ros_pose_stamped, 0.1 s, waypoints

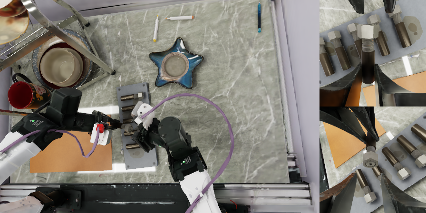R 278 -31 119, 23 91 -34, 85 -36 -39, 43. L 298 51 94, -10 -76 -64, -98 20 -8, 21. Camera 304 -194 707, 10 15 -98, 3 -99 -14
right_pose: {position: {x: 0.2785, y: -0.0310, z: 0.1194}, orientation: {x: -0.738, y: -0.355, z: -0.367, w: 0.441}}
right_gripper: {position: 0.0435}
left_pose: {position: {x: 0.2985, y: 0.0511, z: 0.0942}, orientation: {x: 0.559, y: -0.714, z: 0.295, w: 0.303}}
left_gripper: {position: 0.0205}

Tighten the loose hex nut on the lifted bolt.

right_pose: {position: {x: 0.2791, y: -0.0269, z: 0.1156}, orientation: {x: -0.741, y: -0.354, z: -0.361, w: 0.441}}
right_gripper: {position: 0.0439}
left_pose: {position: {x: 0.2984, y: 0.0519, z: 0.0924}, orientation: {x: 0.560, y: -0.715, z: 0.290, w: 0.301}}
left_gripper: {position: 0.0000}
